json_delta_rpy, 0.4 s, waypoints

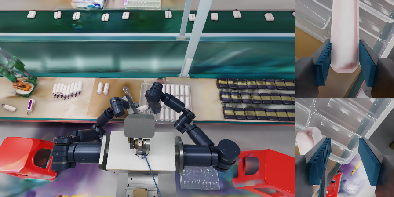R 371 -31 119, -7 14 -99, -90 -45 0, 32. L 384 67 92, 22 -40 -89, -88 -48 -1, 28. Camera -129 -46 1243, 47 3 -88, 3 -100 -2

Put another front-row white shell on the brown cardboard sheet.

{"right": {"position": {"x": 8.3, "y": -54.3, "z": -13.4}, "rotation": {"roll": -4.0, "pitch": -3.0, "yaw": 33.1}, "grip": 0.34}, "left": {"position": {"x": 75.2, "y": 97.4, "z": -8.3}, "rotation": {"roll": -2.3, "pitch": -2.3, "yaw": 23.3}, "grip": 0.13}}
